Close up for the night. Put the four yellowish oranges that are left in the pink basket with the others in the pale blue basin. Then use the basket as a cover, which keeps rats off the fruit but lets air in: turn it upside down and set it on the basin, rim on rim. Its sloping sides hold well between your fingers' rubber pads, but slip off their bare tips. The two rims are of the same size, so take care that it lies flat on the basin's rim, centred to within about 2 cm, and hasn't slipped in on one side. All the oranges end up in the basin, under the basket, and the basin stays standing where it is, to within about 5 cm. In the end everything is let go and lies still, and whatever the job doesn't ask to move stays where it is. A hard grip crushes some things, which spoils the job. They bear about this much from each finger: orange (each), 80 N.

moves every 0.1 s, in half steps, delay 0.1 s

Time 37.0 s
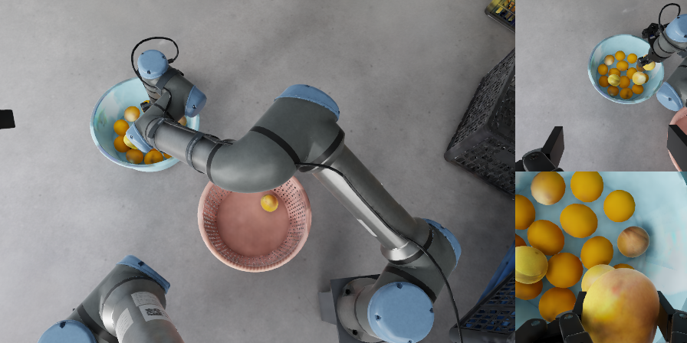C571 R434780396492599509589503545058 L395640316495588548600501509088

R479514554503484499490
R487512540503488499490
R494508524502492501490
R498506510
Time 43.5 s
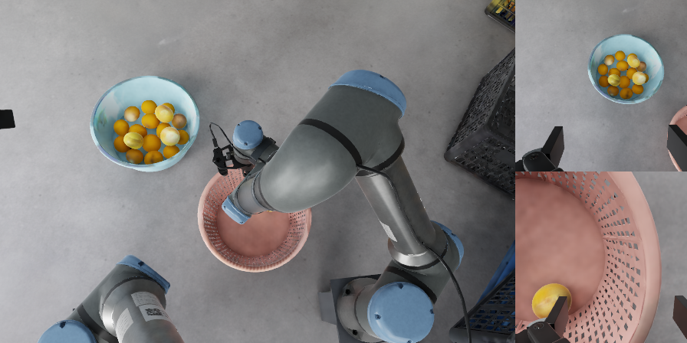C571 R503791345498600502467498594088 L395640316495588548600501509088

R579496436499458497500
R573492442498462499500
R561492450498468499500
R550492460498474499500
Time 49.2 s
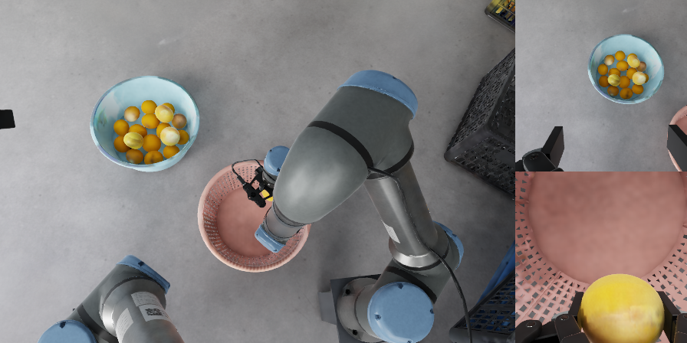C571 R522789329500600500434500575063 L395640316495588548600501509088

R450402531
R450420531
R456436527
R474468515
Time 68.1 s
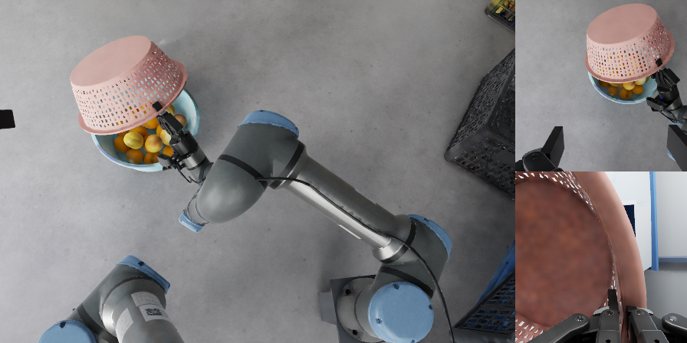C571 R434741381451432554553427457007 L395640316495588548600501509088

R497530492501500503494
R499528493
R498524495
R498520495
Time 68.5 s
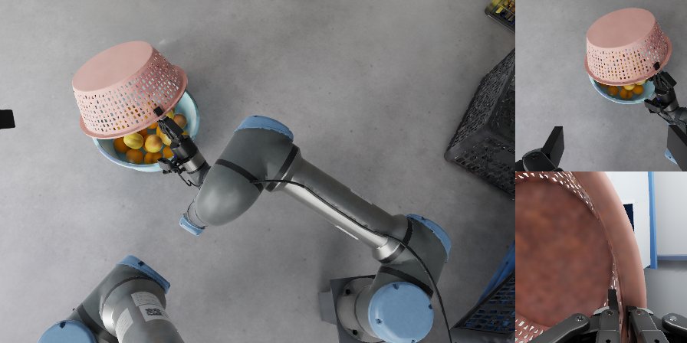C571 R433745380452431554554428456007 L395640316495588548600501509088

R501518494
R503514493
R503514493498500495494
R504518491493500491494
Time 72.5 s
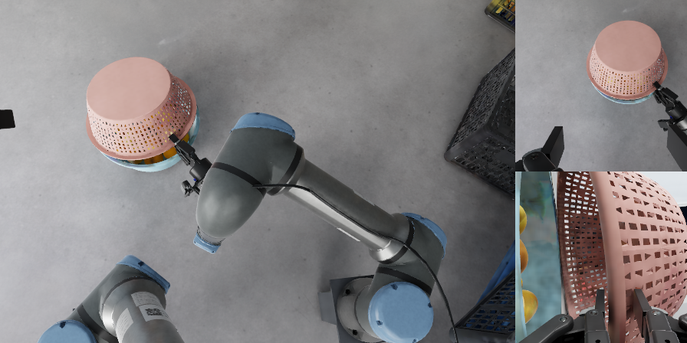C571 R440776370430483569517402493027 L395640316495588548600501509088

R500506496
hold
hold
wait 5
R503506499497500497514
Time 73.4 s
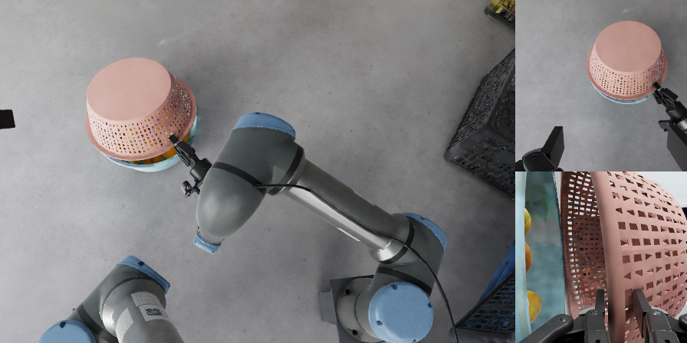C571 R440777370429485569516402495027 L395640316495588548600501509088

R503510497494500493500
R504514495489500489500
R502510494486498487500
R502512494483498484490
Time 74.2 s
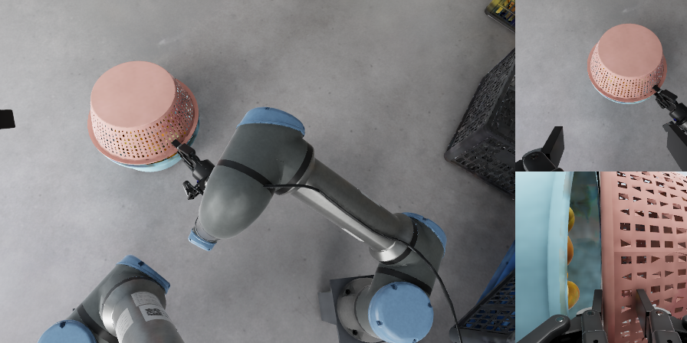C571 R442784367428511568497401512031 L395640316495588548600501509088

R502510496484500487500
R501506498488498488500
R500502500489498489500
R500498500489498489500
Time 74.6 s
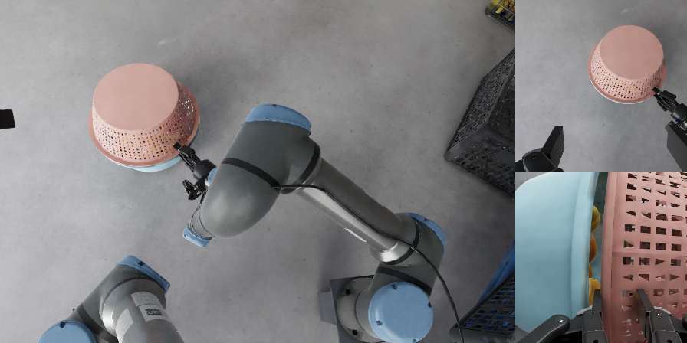C571 R443787366429524566488403522031 L395640316495588548600501509088

R500496500488500488500
R499494502486500487500
R497494501486500487500
R497492501485498485500
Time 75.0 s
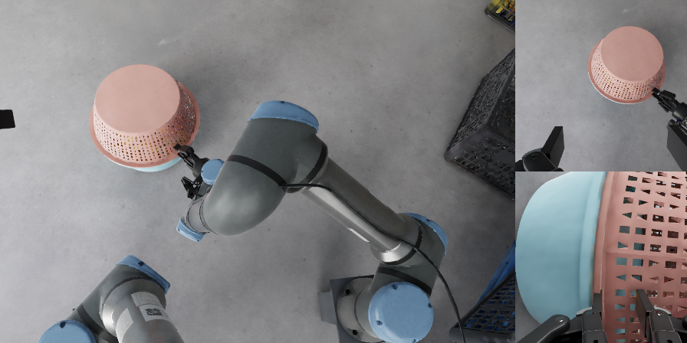C571 R444789365431537562478407530031 L395640316495588548600501509088

R499490502485498485500
R502486501489498491500
R503486497
R508480492
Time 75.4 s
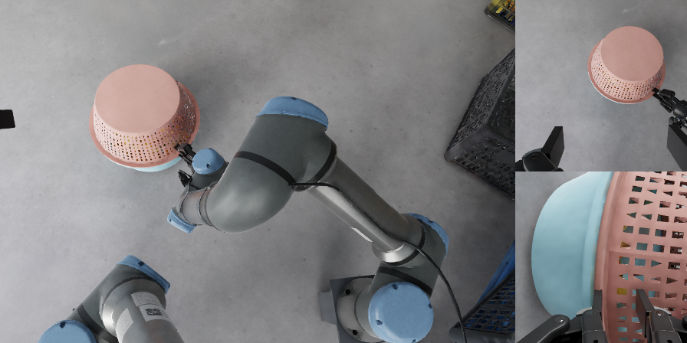C571 R445788364434548558470413538031 L395640316495588548600501509088

R514476488
R519460482
R524448475
R534430467
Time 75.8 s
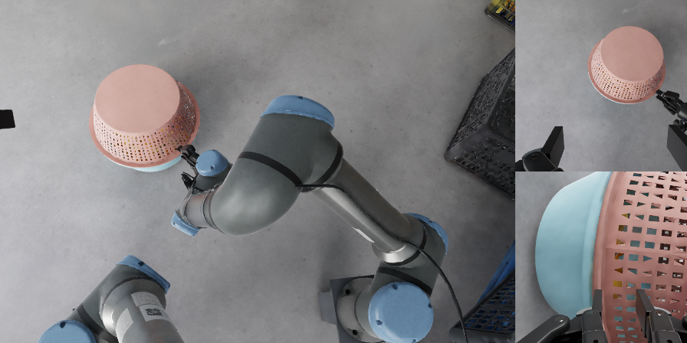C571 R448784361434548558470413538031 L395640316495588548600501509088

R541422461
R526444474
R506472492
R495494502
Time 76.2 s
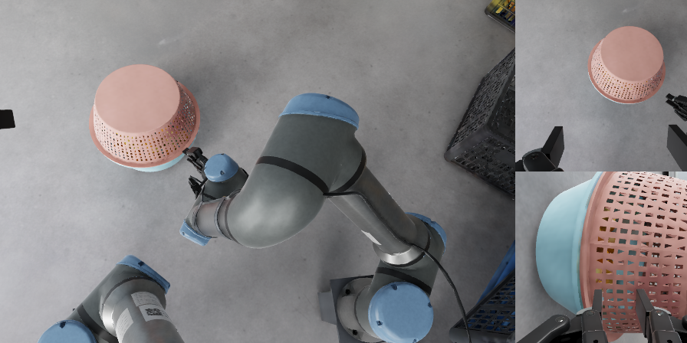C571 R455774355434548558470413538031 L395640316495588548600501509088

R497494503
R497496503
R498496504
R497496503
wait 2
R507484494502500501540
R514472487502500501540
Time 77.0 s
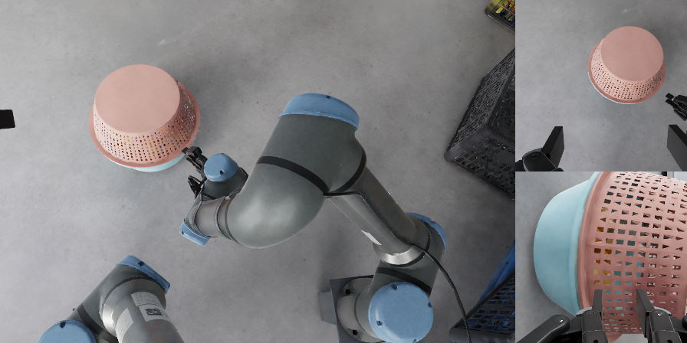C571 R454773355434547558471412538032 L395640316495588548600501509088

R527448472500500500540
R534436467500500500540
R541426461500500500532
R541428461501500498520
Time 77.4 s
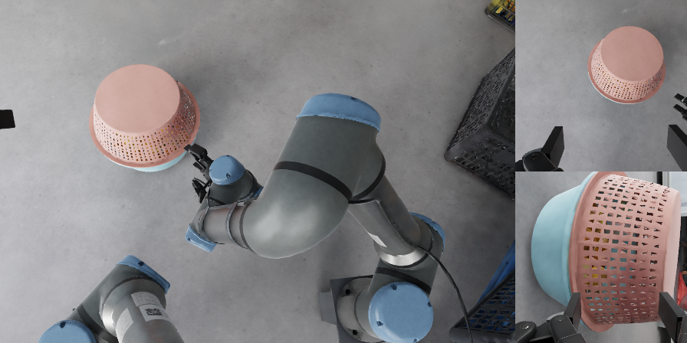C571 R459764351433547558471412538074 L395640316495588548600501509088

R531442468500500500508
R524456475
R512480488
R505490493
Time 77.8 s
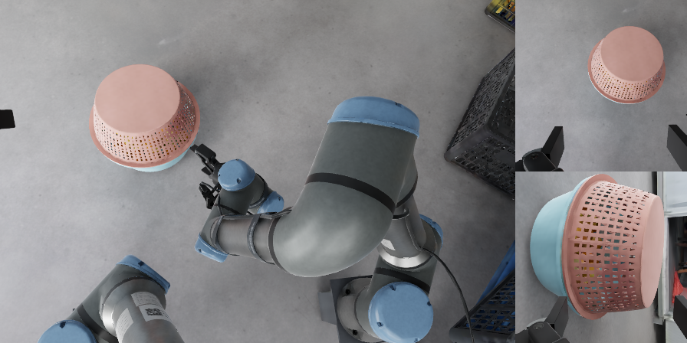C571 R464754346433547558471412537088 L395640316495588548600501509088

hold
hold
hold
hold
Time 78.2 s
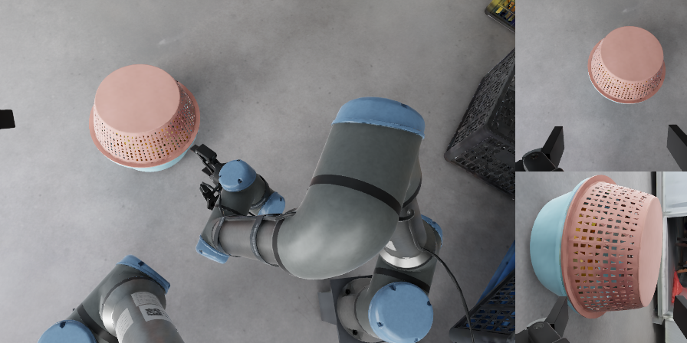C571 R465753345433547558471412537088 L395640316495588548600501509088

hold
hold
hold
hold
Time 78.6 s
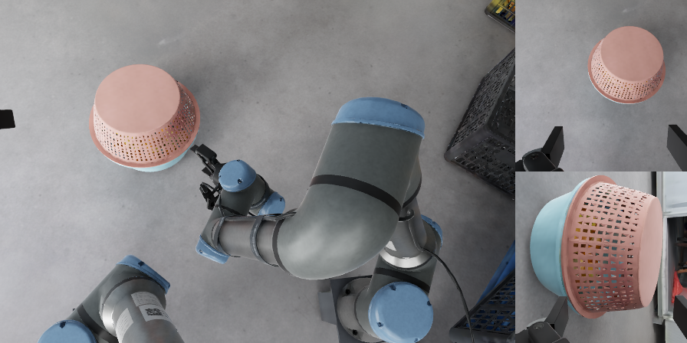C571 R465753345433547558471412537088 L395640316495588548600501509088

hold
hold
hold
hold
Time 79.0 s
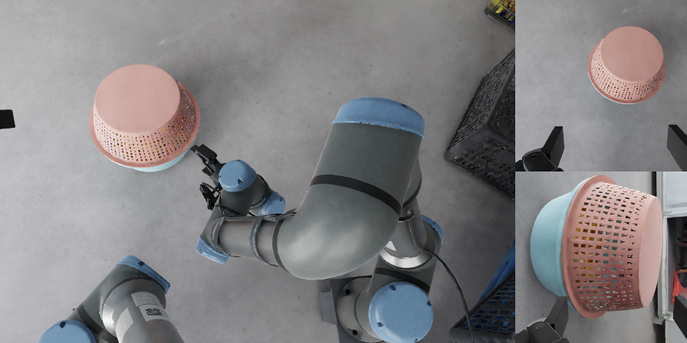C571 R465753345433547558471412537088 L395640316495588548600501509088

done
